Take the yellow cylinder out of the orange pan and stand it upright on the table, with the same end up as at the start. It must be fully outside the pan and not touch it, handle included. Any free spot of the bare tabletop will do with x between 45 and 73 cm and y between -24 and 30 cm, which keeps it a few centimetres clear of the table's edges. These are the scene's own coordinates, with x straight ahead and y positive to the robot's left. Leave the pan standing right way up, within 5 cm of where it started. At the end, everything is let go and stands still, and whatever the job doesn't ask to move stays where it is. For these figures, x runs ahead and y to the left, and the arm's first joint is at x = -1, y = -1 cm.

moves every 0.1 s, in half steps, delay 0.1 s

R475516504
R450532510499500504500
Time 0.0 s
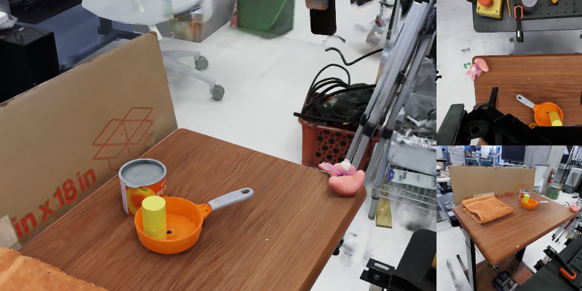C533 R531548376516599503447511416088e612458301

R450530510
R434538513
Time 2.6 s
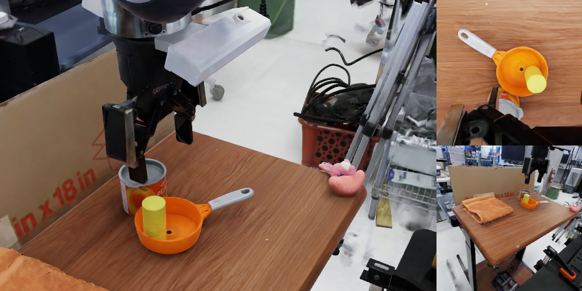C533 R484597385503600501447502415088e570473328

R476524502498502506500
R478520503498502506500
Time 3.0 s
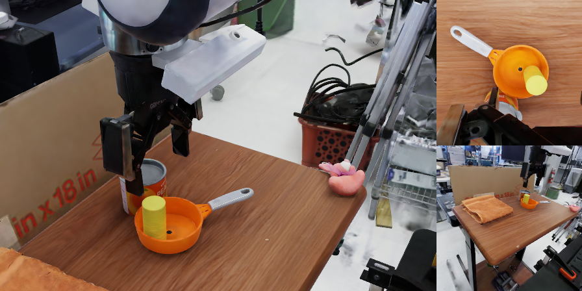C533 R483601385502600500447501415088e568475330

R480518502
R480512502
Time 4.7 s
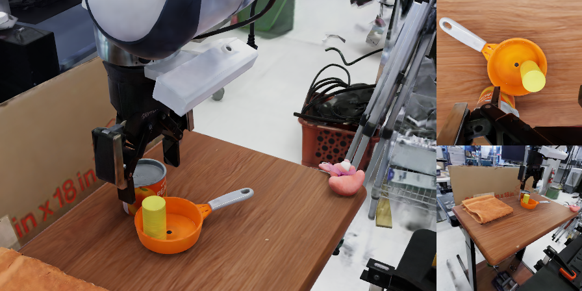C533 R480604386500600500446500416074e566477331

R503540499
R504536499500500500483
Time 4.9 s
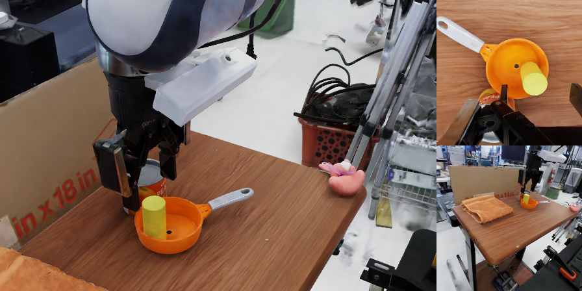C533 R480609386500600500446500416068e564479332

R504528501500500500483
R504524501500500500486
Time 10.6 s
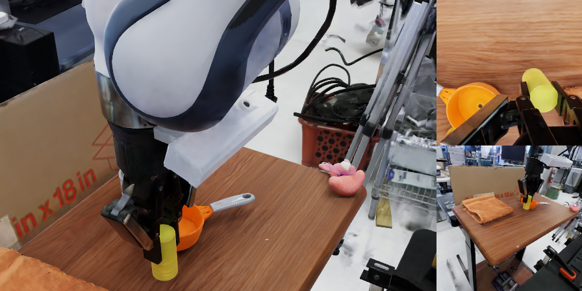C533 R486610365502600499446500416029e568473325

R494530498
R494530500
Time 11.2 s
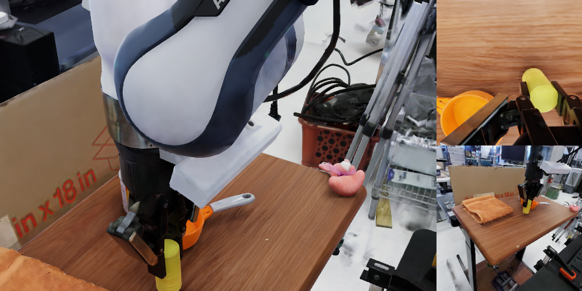C533 R486615364502600499446500416029e567474326

R491518501
R490512503
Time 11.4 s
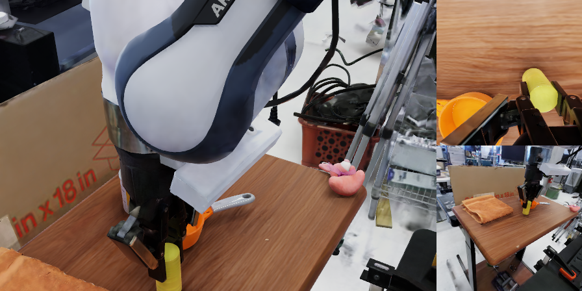C533 R486616364502600498446500416029e566475326

R490508503
R490508503
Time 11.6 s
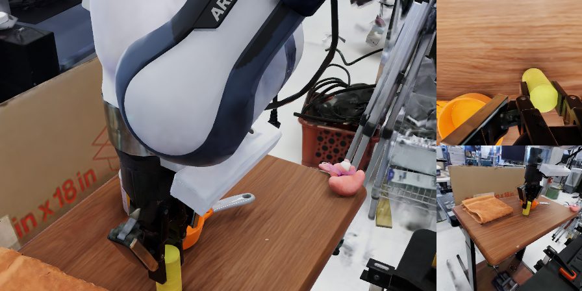C533 R486616364502600499446500416029e566475326

R490508503
R493508502
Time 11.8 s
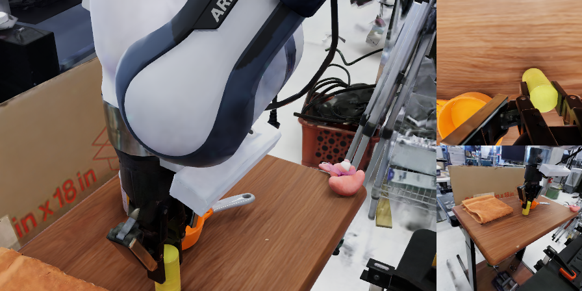C533 R485616364501600499446500416029e566475326

R497506501
hold
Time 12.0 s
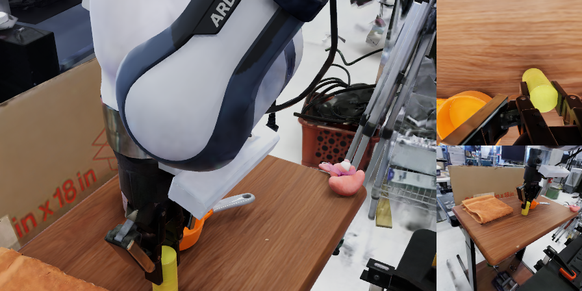C533 R485617364500600499446500416029e565475326

hold
hold
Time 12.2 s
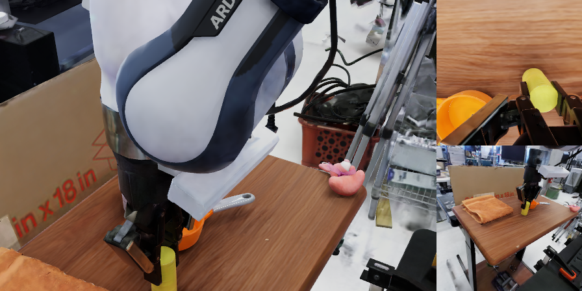C533 R485617364500600499446499416029e565475326

hold
R502502501500500500516
R502502501500500500516
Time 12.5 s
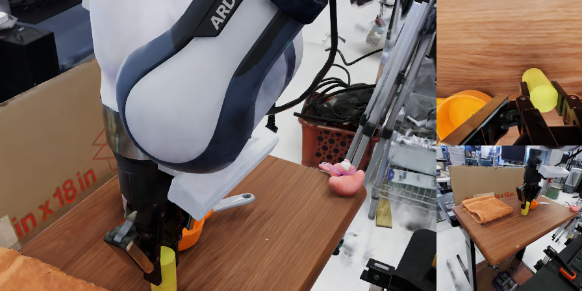C533 R485617364500600500446500416033e565475326

R502502501500500500516
R502500501500500500509
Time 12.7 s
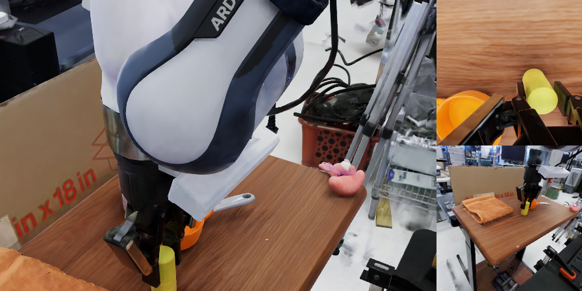C533 R485617364500600500446500416045e565475326

hold
R498496499
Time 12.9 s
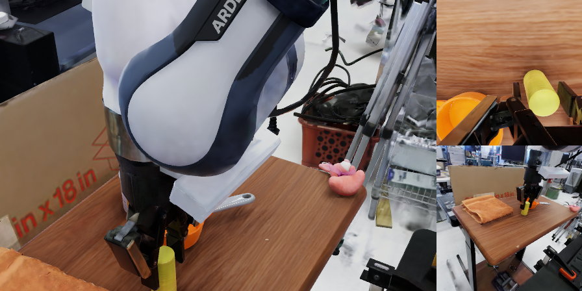C533 R485617364500600500446500416046e565475326

R498496499
R498496499
R500496500
R499496502
R499496502
R499468502500500500525
R499440502500500500525
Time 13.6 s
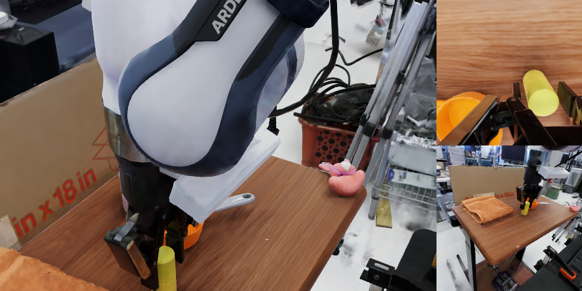C533 R485617364500600500446500416049e566475326

R500398500500500500539
R506366496499500497530
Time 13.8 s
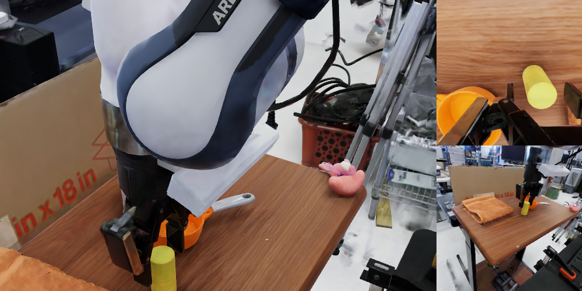C533 R484613365498600501446500416068e568473325

R511390493497500497520
R512428489497500497511
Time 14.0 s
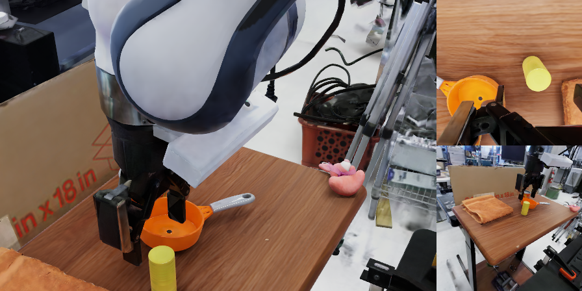C533 R483601366498600502446501416087e572470322

R513468486
R512496483495500496500
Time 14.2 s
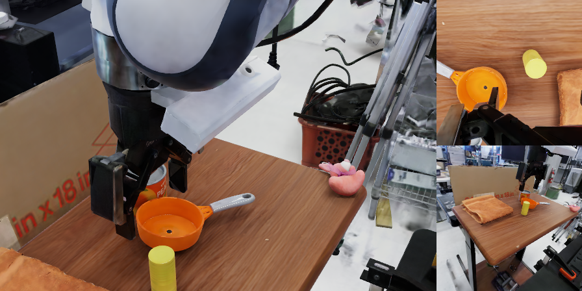C533 R483598367498600502446501416088e574469321

R512504483493500495500
R512504483495500496500
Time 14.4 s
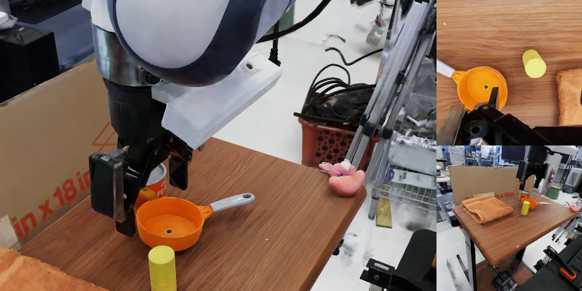C533 R484599366499600502446501416088e574468321

R507500486495500496500
R504498489
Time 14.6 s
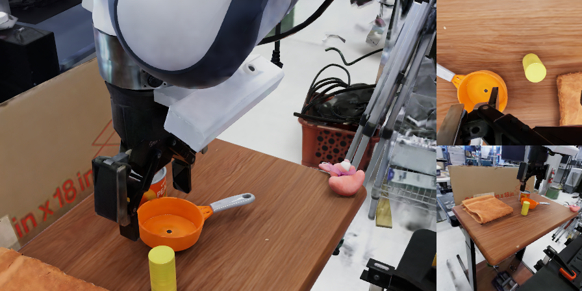C533 R485599365500600501446501416088e574468321

R500496494
R498496499
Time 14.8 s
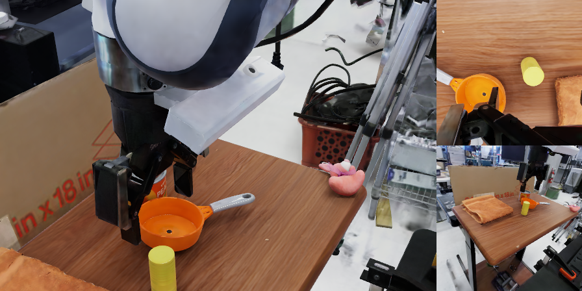C533 R485599364500600500446500416088e574468321

R499494502
R499494504
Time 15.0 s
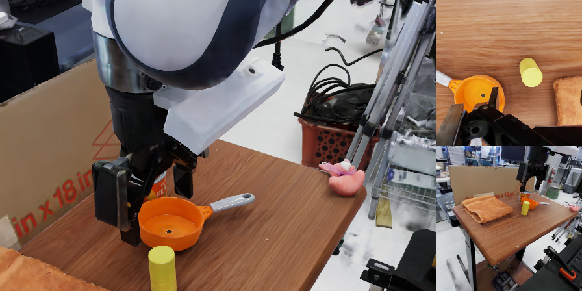C533 R485599364500600500446500416088e574468321

R499496504
R499498504
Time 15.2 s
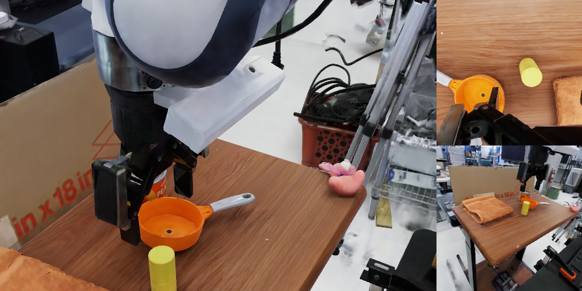C533 R485599364500600500446500416088e574468321

hold
hold
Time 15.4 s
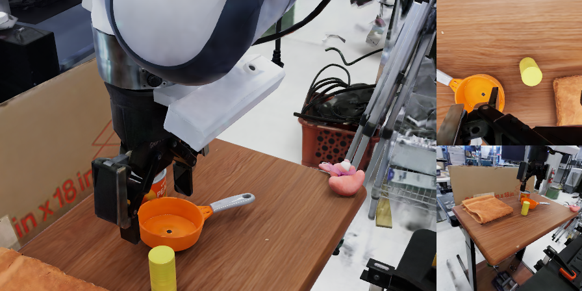C533 R485599364500600500446500416088e574468321

hold
hold
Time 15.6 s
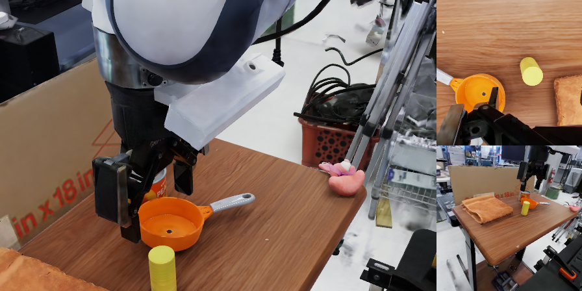C533 R485599364500600500446500416088e574468321

hold
hold
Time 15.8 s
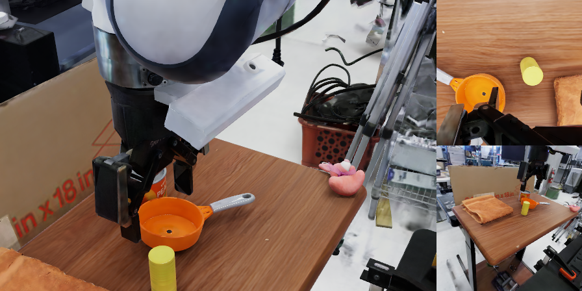C533 R485599364500600500446500416088e574468321

hold
hold
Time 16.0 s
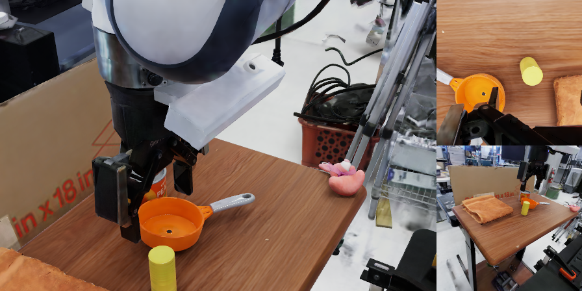C533 R485599364500600500446500416088e574468321

hold
hold
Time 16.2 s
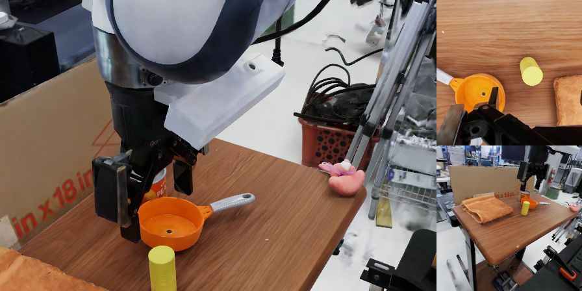C533 R485599364500600500446500416088e574468321

hold
hold
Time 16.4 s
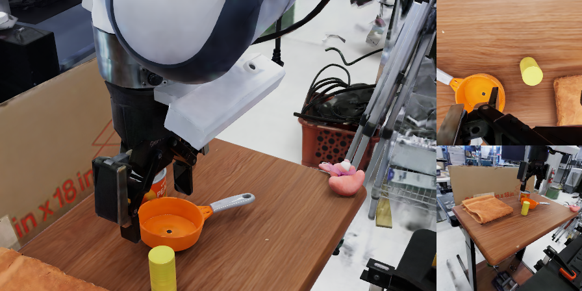C533 R485599364500600500446500416088e574468321

hold
hold
